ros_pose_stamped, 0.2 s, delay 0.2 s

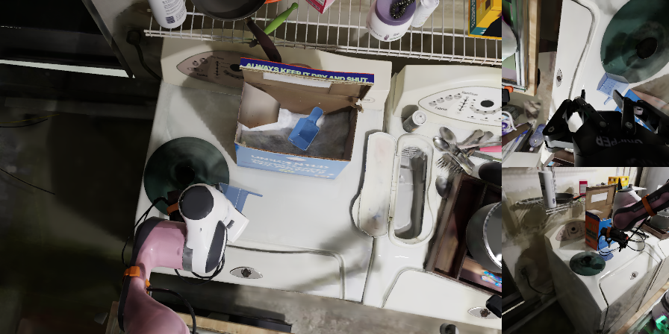R 396 0 122, 6 -9 -99, 94 33 2, 67. Camera 256 -96 1401, 21 4 -98, 17 -98 0
pose: {position: {x: 0.3957, y: -0.0001, z: 0.1218}, orientation: {x: 0.578, y: 0.814, z: -0.021, w: 0.051}}
gripper: {position: 0.0675}

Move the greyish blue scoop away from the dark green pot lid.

pose: {position: {x: 0.4247, y: -0.0109, z: 0.1274}, orientation: {x: 0.682, y: 0.725, z: -0.045, w: 0.083}}
gripper: {position: 0.0882}
